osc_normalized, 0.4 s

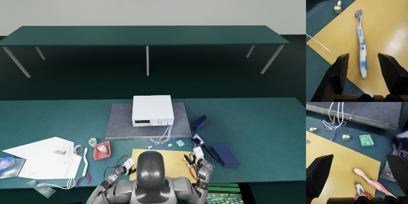R 233 -271 154, 75 33 -56, 37 -93 -6, 82. L 193 114 61, 42 -64 -64, -83 -55 1, 45. Camera -127 14 1111, 66 -4 -75, -4 -100 1

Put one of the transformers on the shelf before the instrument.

[0.000, 0.000, 0.000, 0.000, 0.000, 0.000, -1.00, 0.068, -0.041, -0.009, 0.010, 0.014, 0.002, -0.12]
